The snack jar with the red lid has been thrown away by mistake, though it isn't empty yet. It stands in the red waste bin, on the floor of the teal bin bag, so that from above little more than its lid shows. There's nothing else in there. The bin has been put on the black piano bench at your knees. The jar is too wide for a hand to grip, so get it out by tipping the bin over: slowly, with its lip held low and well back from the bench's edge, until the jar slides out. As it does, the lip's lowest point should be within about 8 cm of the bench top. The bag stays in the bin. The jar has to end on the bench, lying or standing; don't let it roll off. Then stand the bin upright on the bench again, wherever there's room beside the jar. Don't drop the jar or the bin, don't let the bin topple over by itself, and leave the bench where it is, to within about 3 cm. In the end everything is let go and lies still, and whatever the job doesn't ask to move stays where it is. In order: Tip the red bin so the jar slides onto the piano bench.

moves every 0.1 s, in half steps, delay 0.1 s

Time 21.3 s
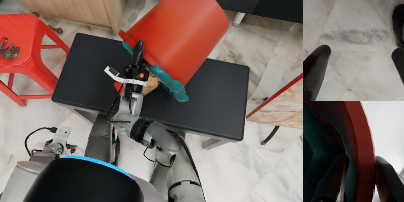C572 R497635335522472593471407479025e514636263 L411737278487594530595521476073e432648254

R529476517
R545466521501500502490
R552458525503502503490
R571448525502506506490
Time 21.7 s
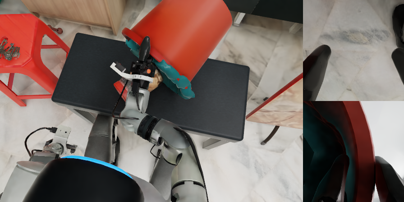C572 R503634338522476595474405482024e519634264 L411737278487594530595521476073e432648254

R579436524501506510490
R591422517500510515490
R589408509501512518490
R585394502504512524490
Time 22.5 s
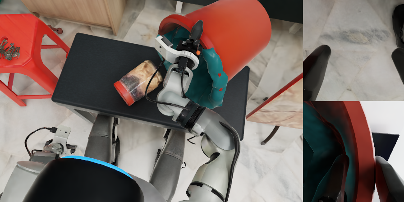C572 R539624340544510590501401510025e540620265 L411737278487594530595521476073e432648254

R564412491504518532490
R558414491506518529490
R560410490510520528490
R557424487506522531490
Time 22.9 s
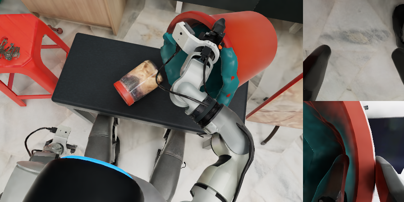C572 R548620338549526583520404518024e544614264 L411737278487594530595521476073e432648254

R552436486505520534490
R550440487505520534490
R550440487506520531490
R546446486506520531490
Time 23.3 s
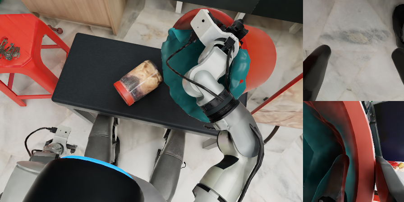C572 R557618334550547573547415522024e546608263 L411737278487594530595521476073e432648254

R545452484507522533490
R543458482507522533490
R541462483507522533490
R543466482509522533490
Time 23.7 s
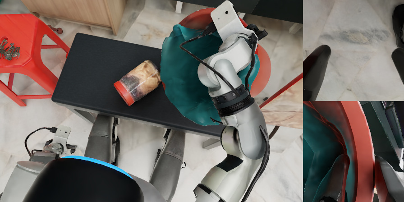C572 R563619331547560565565427520023e546605263 L411737278487594530595521476073e432648254

R540470481509522533490
R539476481509522535490
R537478482509520535490
R536484480511520534490
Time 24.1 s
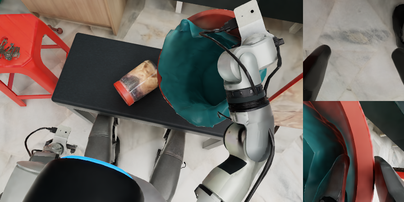C572 R569622326540572557582445513023e547602262 L411737278487594530595521476073e432648254

R534486481511520532490
R534492481511520532490
R534504479509522535490
R536506478513522534490
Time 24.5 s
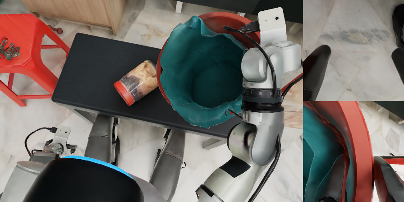C572 R576626320528581552595467500023e549602260 L411737278487594530595521476073e432648254

R534514479513522534490
R535520476513522534490
R534522479515522533490
R532534479518522535490
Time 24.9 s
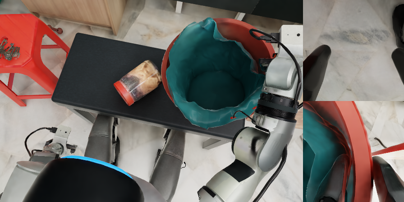C572 R581634315519584550598486486023e551604258 L411737278487594530595521476073e432648254

R530542482517522533490
R522538490517516524490
R516528500517510516490
R509514510517504508490
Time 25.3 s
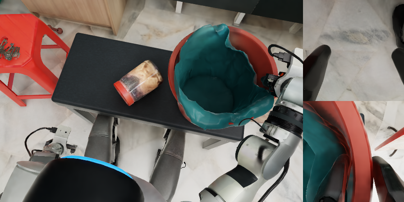C572 R586648309508585551596507473023e554609255 L411737278487594530595521476073e432648254

R507506512513502501490
R505504509508502498490
R503506505
R502504501
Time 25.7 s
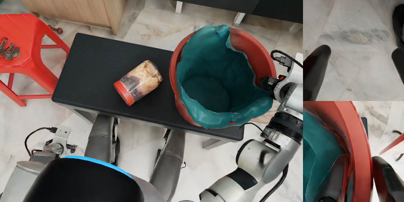C572 R587648310507582557596510474023e555611253 L411737278487594530595521476073e432648254

R502504501
R501506502
R501506502
R500504500
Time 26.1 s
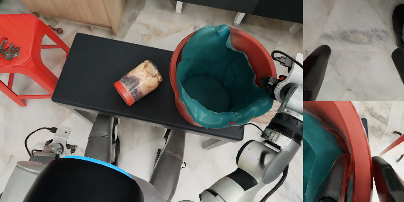C572 R587648311507582557596510474023e555612253 L411737278487594530595521476073e432648254

R500506500
R500506500
R500506500
R500504500
R500504500
R500506500
R500504500
R500504500
R500506500498502499525
R500506500498502499525
R501502502498502499521
R503488505
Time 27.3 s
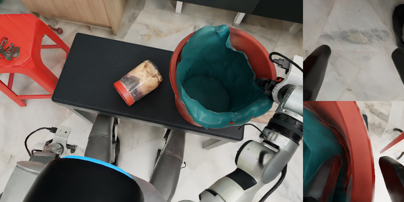C572 R586651310507583555596511473047e555612253 L411737278487594530595521476073e432648254

R503488505
R503490505
R503490505
R501482502503498497519
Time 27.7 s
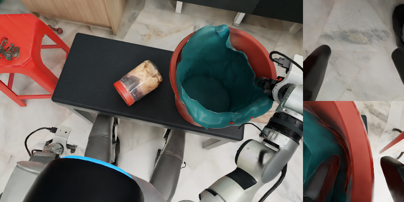C572 R587650311508582556596510473047e555612253 L411737278487594530595521476073e432648254

R501476498504498499519
R496448493510494497511
R493430489514490498500
R491414488520486497500
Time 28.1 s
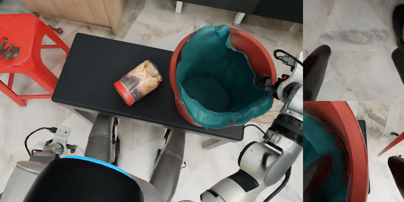C572 R588642309509579560597508475065e557610251 L411737278487594530595521476073e432648254

R489414489520482499500
R489434490518486499500
R492456492513488501500
R489478499509492502500
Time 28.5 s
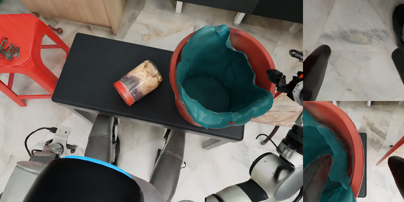C572 R586629308505573569598508485065e559608246 L411737278487594530595521476073e432648254

R498490499
R496496501
hold
hold
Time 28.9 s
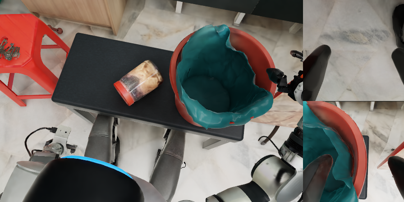C572 R586628308503571570599508487065e560608245 L411737278487594530595521476073e432648254

hold
hold
hold
hold
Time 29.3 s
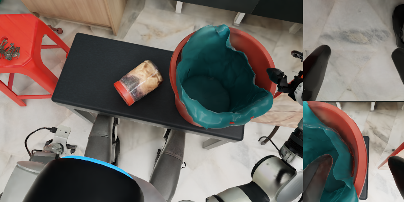C572 R586628308503571570599509486065e560608245 L411737278487594530595521476073e432648254

hold
hold
hold
hold
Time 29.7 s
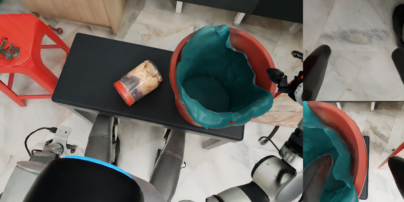C572 R586628308503571570599509486065e560608245 L411737278487594530595521476073e432648254

hold
hold
hold
hold
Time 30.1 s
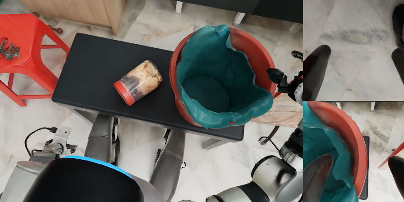C572 R586628308503571570599509486065e560608245 L411737278487594530595521476073e432648254

hold
hold
hold
hold
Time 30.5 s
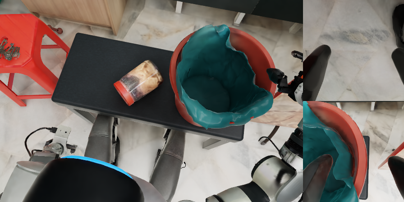C572 R586628308503571570599509486065e560608245 L411737278487594530595521476073e432648254

done
